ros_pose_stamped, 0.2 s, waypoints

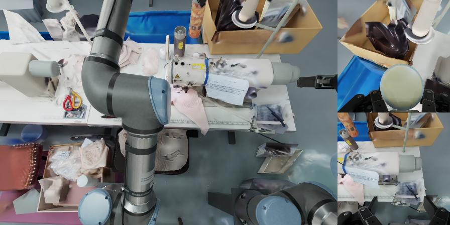R 376 -359 428, 49 0 -87, 1 -100 1, 88. L 826 -43 345, 24 -44 -87, -88 -47 0, 60. Camera 75 52 911, 37 2 -93, 4 -100 -1
right_pose: {position: {x: 0.3760, y: -0.3585, z: 0.4279}, orientation: {x: 0.968, y: 0.006, z: 0.252, w: 0.004}}
right_gripper: {position: 0.0876}
left_pose: {position: {x: 0.8255, y: -0.0434, z: 0.3450}, orientation: {x: 0.829, y: -0.496, z: 0.221, w: 0.132}}
left_gripper: {position: 0.0597}

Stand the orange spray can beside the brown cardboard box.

right_pose: {position: {x: 0.3758, y: -0.3587, z: 0.4278}, orientation: {x: 0.968, y: 0.006, z: 0.251, w: 0.004}}
left_pose: {position: {x: 0.8290, y: -0.0556, z: 0.2383}, orientation: {x: 0.829, y: -0.497, z: 0.220, w: 0.132}}
left_gripper: {position: 0.0198}
